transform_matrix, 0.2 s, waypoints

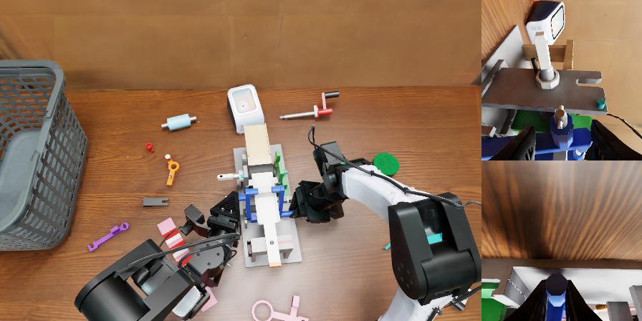R 318 -99 33, -3 48 -88, -100 -8 -1, 14. L 315 54 125, 94 -32 -13, 14 1 99, 43. Camera 20 36 866, 48 0 -88, -2 -100 -1
right matrix: 0.077 -0.997 -0.025 0.318 -0.874 -0.080 0.479 -0.099 -0.480 -0.015 -0.877 0.033; gripper: 0.014
left matrix: 0.313 0.142 0.939 0.315 0.948 0.014 -0.318 0.054 -0.059 0.990 -0.130 0.125; gripper: 0.043

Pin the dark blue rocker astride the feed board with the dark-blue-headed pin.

right matrix: 0.095 -0.994 -0.061 0.312 -0.844 -0.113 0.524 -0.076 -0.528 0.002 -0.849 0.031; gripper: 0.000
left matrix: 0.315 0.143 0.938 0.315 0.947 0.014 -0.320 0.054 -0.059 0.990 -0.131 0.125; gripper: 0.044
